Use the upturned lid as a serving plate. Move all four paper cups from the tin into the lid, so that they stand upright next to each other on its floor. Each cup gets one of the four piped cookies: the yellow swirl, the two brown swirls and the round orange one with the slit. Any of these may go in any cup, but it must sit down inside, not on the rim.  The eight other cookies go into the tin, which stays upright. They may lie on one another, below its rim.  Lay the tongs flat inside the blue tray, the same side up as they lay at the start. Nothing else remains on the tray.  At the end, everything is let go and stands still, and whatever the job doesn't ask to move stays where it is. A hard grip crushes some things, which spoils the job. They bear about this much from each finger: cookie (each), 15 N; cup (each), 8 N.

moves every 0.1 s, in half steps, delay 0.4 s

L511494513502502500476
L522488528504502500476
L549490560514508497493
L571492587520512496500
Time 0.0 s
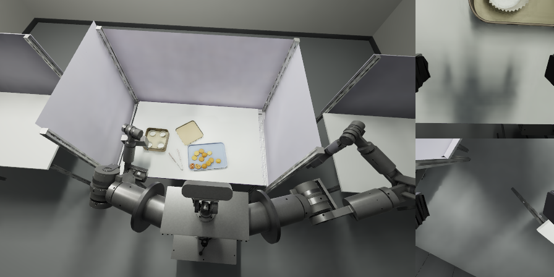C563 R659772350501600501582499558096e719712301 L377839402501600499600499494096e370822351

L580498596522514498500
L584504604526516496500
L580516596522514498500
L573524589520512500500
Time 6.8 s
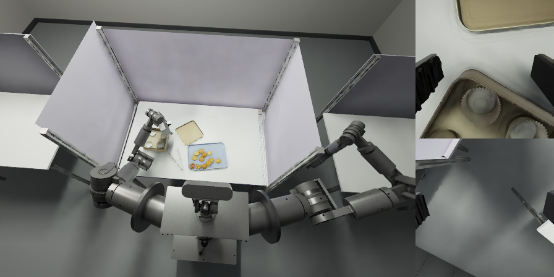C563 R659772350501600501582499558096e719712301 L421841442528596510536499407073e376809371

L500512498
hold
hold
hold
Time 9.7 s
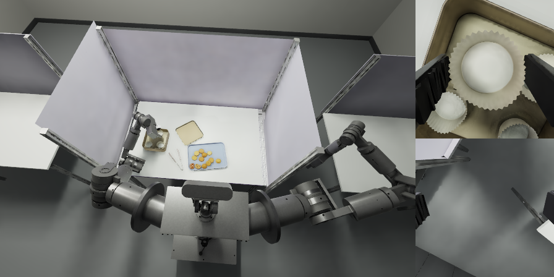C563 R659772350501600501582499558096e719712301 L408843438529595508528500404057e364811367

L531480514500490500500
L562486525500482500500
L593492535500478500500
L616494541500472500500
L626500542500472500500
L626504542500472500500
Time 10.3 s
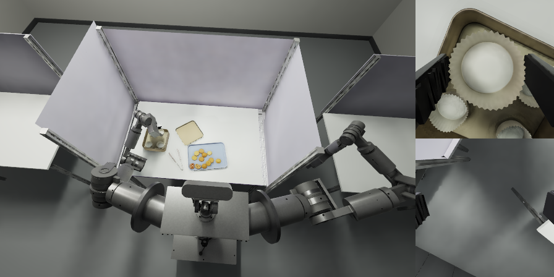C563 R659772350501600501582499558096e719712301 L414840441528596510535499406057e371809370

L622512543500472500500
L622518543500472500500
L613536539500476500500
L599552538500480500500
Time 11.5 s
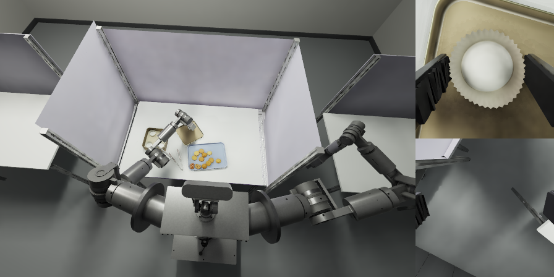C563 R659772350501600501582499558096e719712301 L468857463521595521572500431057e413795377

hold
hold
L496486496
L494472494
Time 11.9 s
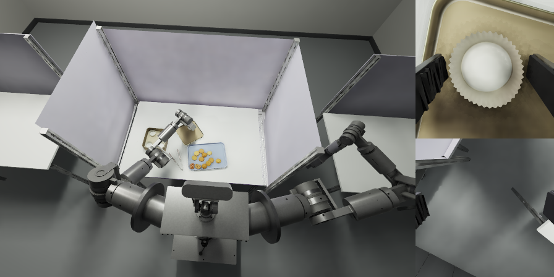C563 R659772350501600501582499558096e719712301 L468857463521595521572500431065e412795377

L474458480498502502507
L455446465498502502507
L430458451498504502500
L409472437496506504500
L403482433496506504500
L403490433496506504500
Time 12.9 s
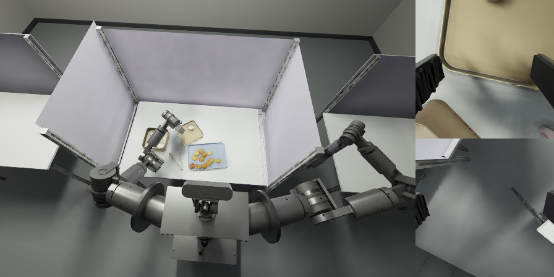C563 R659772350501600501582499558096e719712301 L442843443517597516568500427072e395808370

L409508437494504504500
L417510444498504504500
L443512460
L468510478498502502500
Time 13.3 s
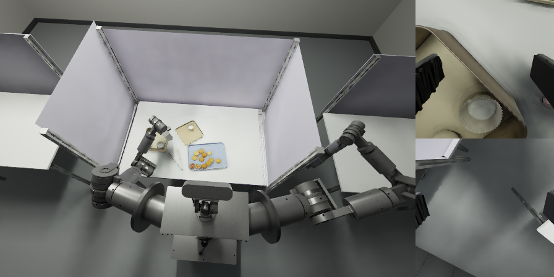C563 R659772350501600501582499558096e719712301 L420843427514598511564500423072e382816362

L485504489
L496502498
hold
hold
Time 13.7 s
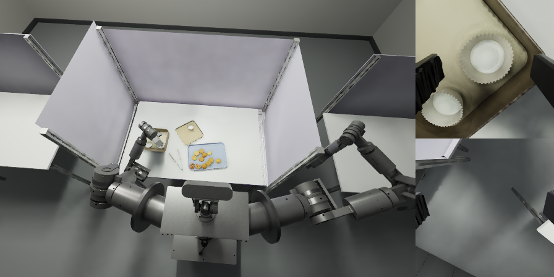C563 R659772350501600501582499558096e719712301 L407845418512599509563500422072e372820356

hold
L498514504
L498528506
L502534502
L506538498
L506540498
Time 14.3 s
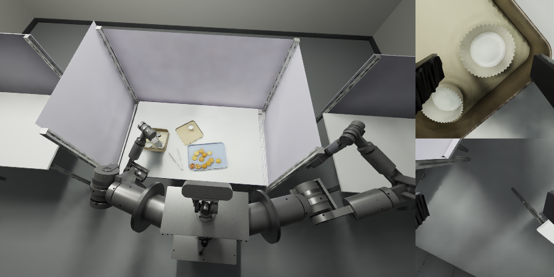C563 R659772350501600501582499558096e719712301 L407846419512599509562500422072e371820354

L506540502
L502522500500500500489
L500506498500500500489
hold
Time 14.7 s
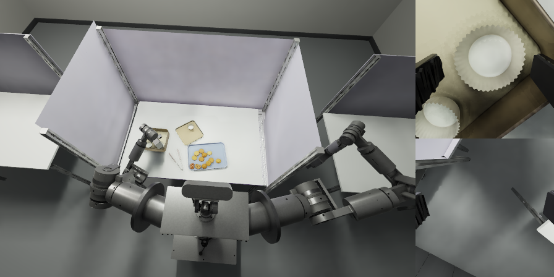C563 R659772350501600501582499558096e719712301 L408854419512599509563500422072e370822351

hold
L498488500
L498476500
L498452506
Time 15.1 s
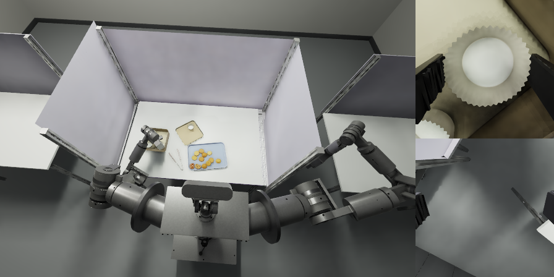C563 R659772350501600501582499558096e719712301 L408857419512599509563500422063e370823350

L497434510
L499448510
L498466506
L500484502
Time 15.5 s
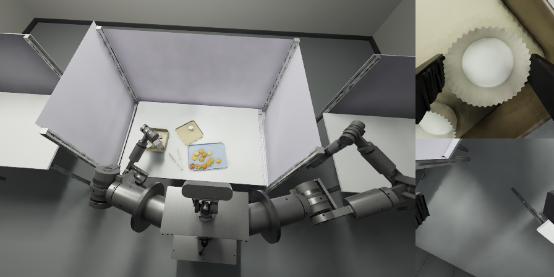C563 R659772350501600501582499558096e719712301 L408852419511599509562500422063e370821352

L500496502
hold
hold
L502490500
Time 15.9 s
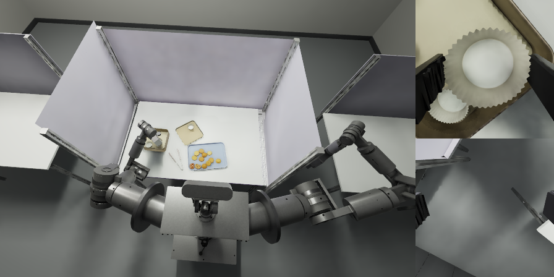C563 R659772350501600501582499558096e719712301 L407843420512599509562500422063e372819357

L504480500
L533482511500490500500
L562486523500482500500
L593490533500476500500
L615492539500472500500
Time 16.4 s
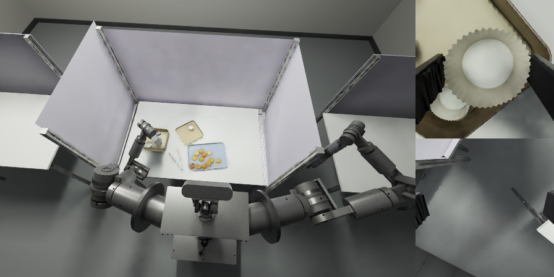C563 R659772350501600501582499558096e719712301 L409841421511599509564500423063e377817360

L623496539500472498500
L621500541500470498500
L621502541500470500500
L621506541500470500500
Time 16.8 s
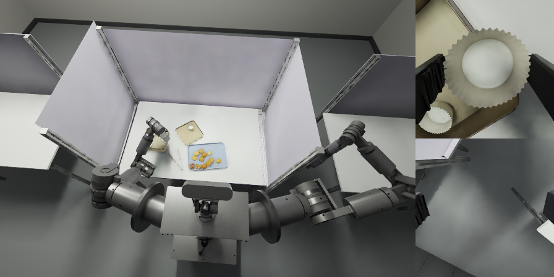C563 R659772350501600501582499558096e719712301 L426839427509599511576500435063e389814364

L620514541500470500500
L617520539500470500500
L601534534500476500500
L585548532500480500500
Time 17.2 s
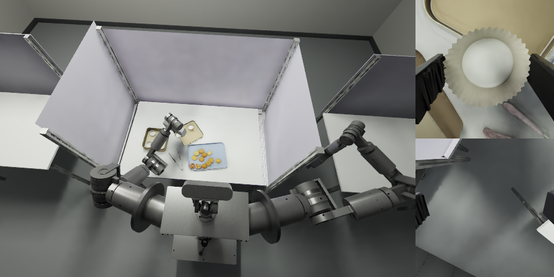C563 R659772350501600501582499558096e719712301 L456841438506599513591500459063e412803368

L546552521500488500500
L513550509
L502536506
L500520502
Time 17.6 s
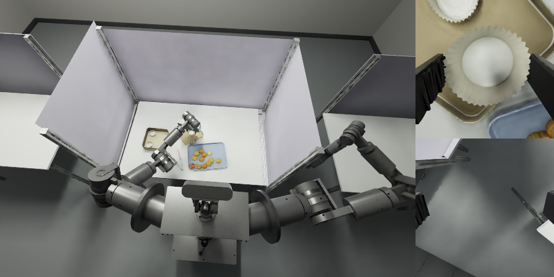C563 R659772350501600501582499558096e719712301 L475849445504599514597499475063e424795371

L500508500500500502508
L500502500500500502508e491496509
Le489498509
L496500502
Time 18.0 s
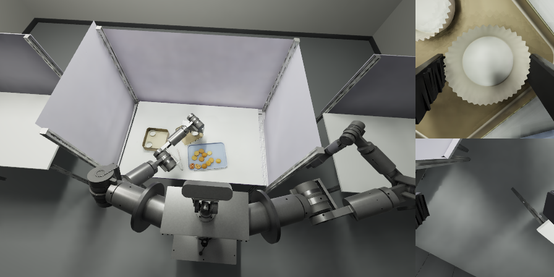C563 R659772350501600501582499558096e719712301 L477857447504599515597499476063e427791371

hold
hold
hold
hold
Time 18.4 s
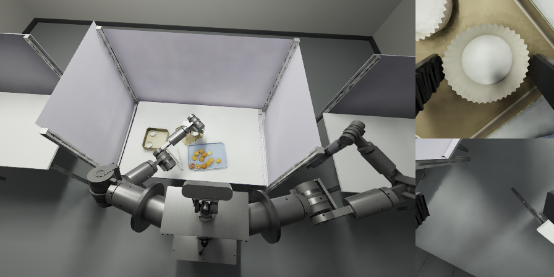C563 R659772350501600501582499558096e719712301 L477857447503599515597500476070e427791372

hold
hold
L500484498
L498468496
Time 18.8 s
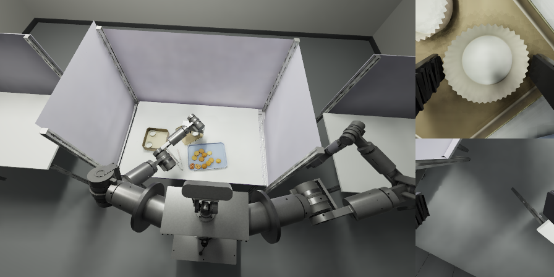C563 R659772350501600501582499558096e719712301 L477857447503599515597500476070e426791372

L478458496498496498500
L456450495498492498500
L420460498496482498500
L390470500494476498500
L380480501494474498500
L378488501494472498500
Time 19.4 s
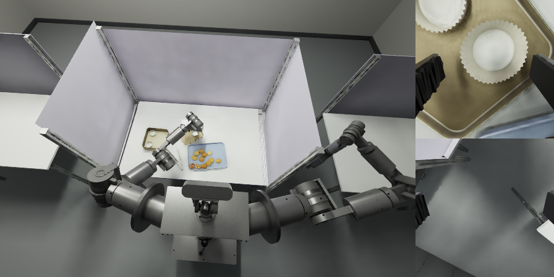C563 R659772350501600501582499558096e719712301 L472848445503599513598500479070e422793373

L378492503496474498500
L376496502494474498500
L376498502494472498500
L376500502494472500500
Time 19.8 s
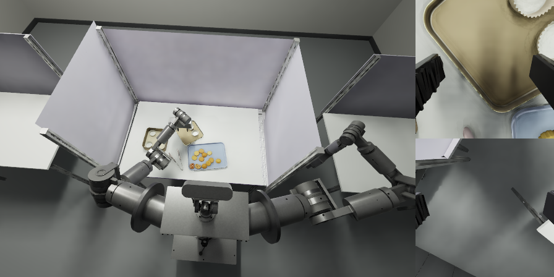C563 R659772350501600501582499558096e719712301 L447843445502600509600498499070e410799374

L374504502494474500500
L376504502494474500500
L386506501494476500500
L396508502496478500500
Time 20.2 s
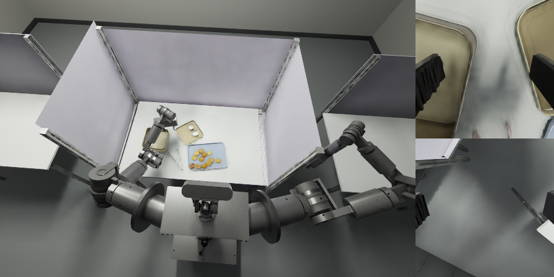C563 R659772350501600501582499558096e719712301 L416842445501600504597498522070e394804375

L428508500498486500500
L460508499498494500500
L482506499
L496502500
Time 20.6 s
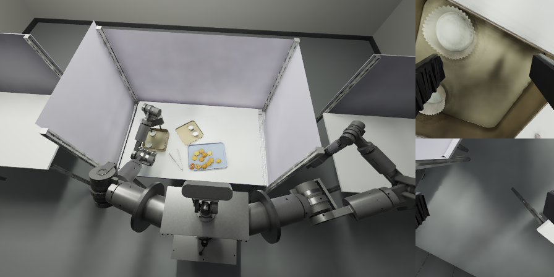C563 R659772350501600501582499558096e719712301 L394844446501600500593499538070e383805376

hold
hold
hold
L502502498500500500495
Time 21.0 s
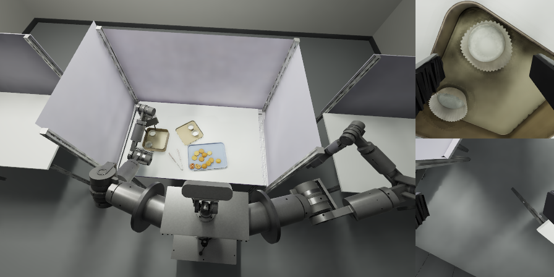C563 R659772350501600501582499558096e719712301 L388845445500600500591500541070e379806375

L504504496500500500495
L502518496
L500530498
L498536502
L496536504
L496536502
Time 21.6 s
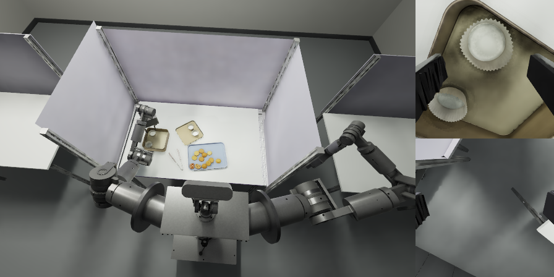C563 R659772350501600501582499558096e719712301 L389847445500600500591500541066e379806374

L498538500
L500522498500500500491
L500506498500500500491
hold
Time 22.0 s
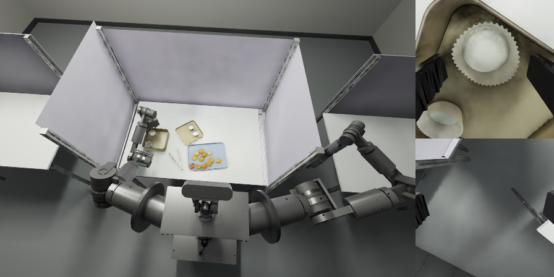C563 R659772350501600501582499558096e719712301 L388855446501600500591500541066e378808372

L500498500
L500486498
L502476498
L504454498
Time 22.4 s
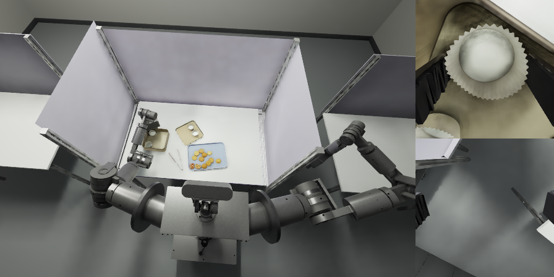C563 R659772350501600501582499558096e719712301 L388857446501600500591500541059e378809371

L506434494
L506448498
L504468502
L502484500
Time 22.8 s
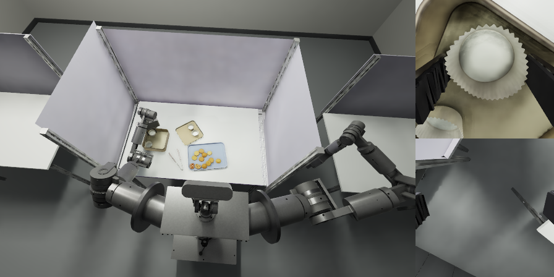C563 R659772350501600501582499558096e719712301 L388852445500600499591500541059e378808373

L500496500
hold
hold
L514492503500504500500
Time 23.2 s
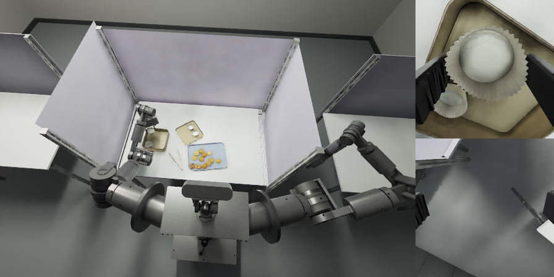C563 R659772350501600501582499558096e719712301 L389843444500600500591500541059e379806375

L526486504500508500500
L559484508500522500500
L589482511500534500500
L609486514500544500500
L619492515500552500500
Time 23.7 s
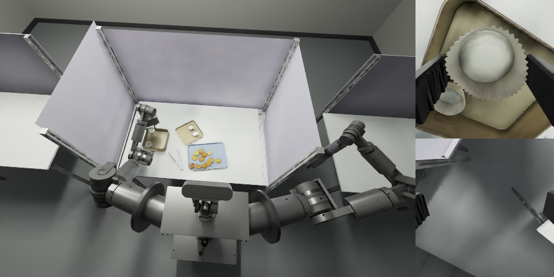C563 R659772350501600501582499558096e719712301 L394842445500600500594500535059e383804377

L621498515502552500500
L623502515502552500500
L621512515500552502500
L619520515500550502500
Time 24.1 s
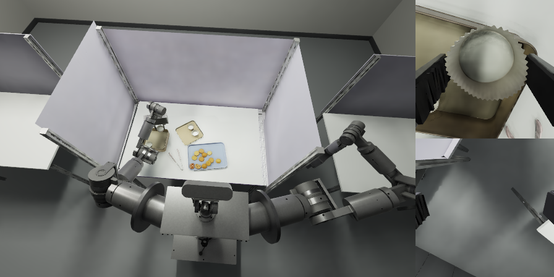C563 R659772350501600501582499558096e719712301 L418840448500600500600500500059e394798380

L597538511500540500500
L575554508500532500500
L538556503498518500500
L510552497
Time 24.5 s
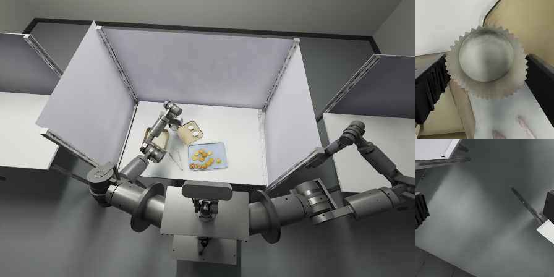C563 R659772350501600501582499558096e719712301 L442843451500600500594500465059e406791382

L500536498
L500520498
L500508500500500500508
L500500500500500500508
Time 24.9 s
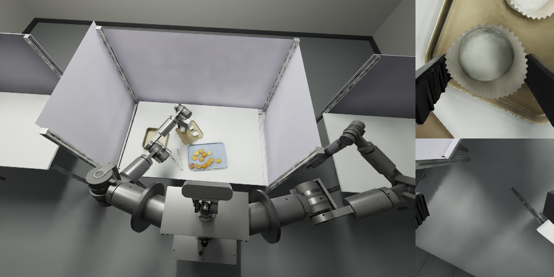C563 R659772350501600501582499558096e719712301 L452855452500600500588499452059e414787382

hold
hold
hold
hold
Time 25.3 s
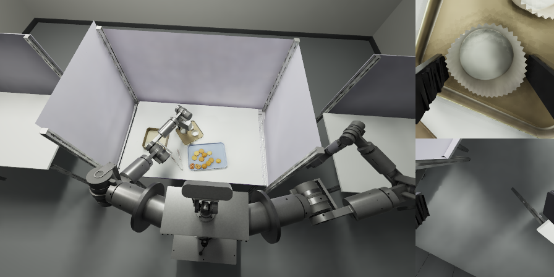C563 R659772350501600501582499558096e719712301 L452857452500600500588499452066e414787382

L500484500
L500470500
L481456491500504500506
L461446483500506500506
L427460467502512500500
L400472454502516500500
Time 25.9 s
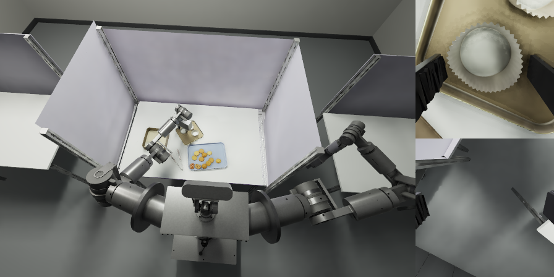C563 R659772350501600501582499558096e719712301 L452854452500600499588500452066e412789382

L390486448500518500500
L388492448500518500500
L386496447500518500500
L386500447500518500500
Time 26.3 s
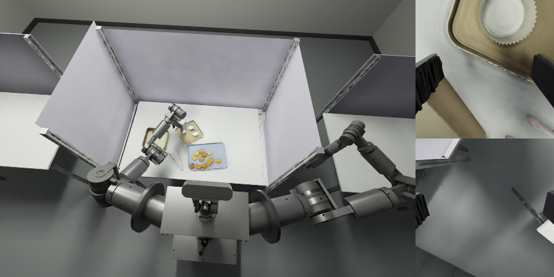C563 R659772350501600501582499558096e719712301 L434843443500600500582500442072e399798378

L386504447500518500500
L386506447500518500500
L394508450500516502500
L404510455500514502500
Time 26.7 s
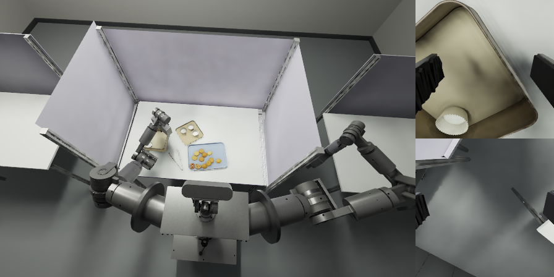C563 R659772350501600501582499558096e719712301 L409842431500600500572500431072e379808371

L433512469498508500500
L460512481498504500500
L483506491
L496502498
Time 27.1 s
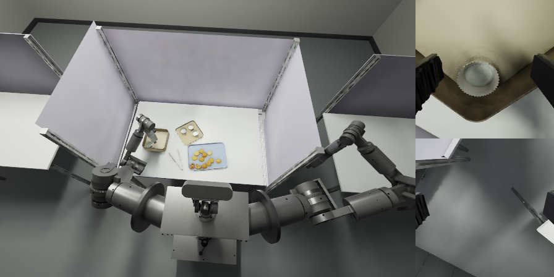C563 R659772350501600501582499558096e719712301 L389843422500600500564500423072e364813364

hold
hold
L502502502500500500493
L504504504500500500493
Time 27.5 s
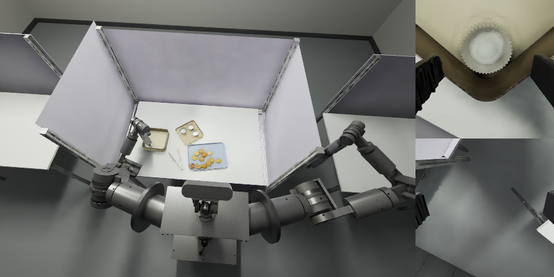C563 R659772350501600501582499558096e719712301 L384845420500600499562500422072e358814360

L502516502
L502530500
L498536496
L494536494
L496536494
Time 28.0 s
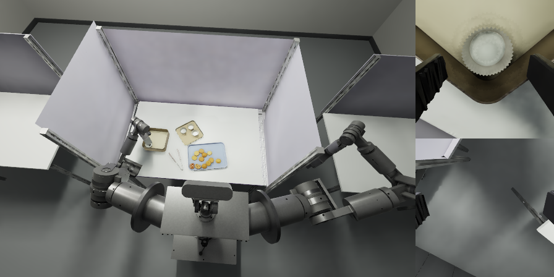C563 R659772350501600501582499558096e719712301 L385847420500600500563500422066e358815359

L498538498
L498522498500500500490
L500506498500500500490
L500500500
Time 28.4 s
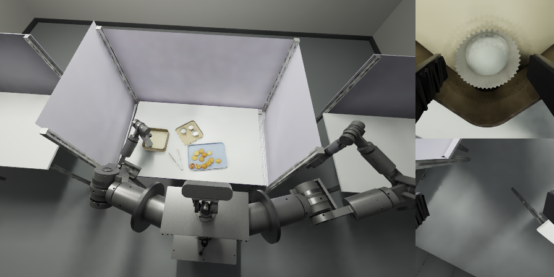C563 R659772350501600501582499558096e719712301 L385854420500600500562500422066e356817356

hold
L500488500
L502476502
L504454506
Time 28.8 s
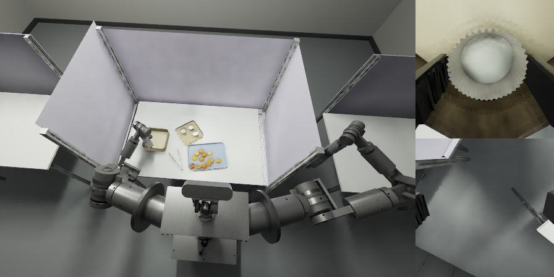C563 R659772350501600501582499558096e719712301 L384857419500600500562500422058e356817355

L507434508
L507448508
L504466506
L502484502
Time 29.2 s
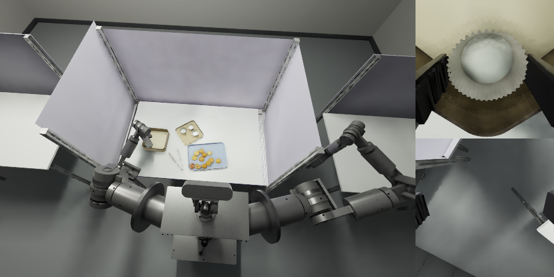C563 R659772350501600501582499558096e719712301 L384852420500600499562500422058e357816357

hold
hold
hold
L514494503500498500500
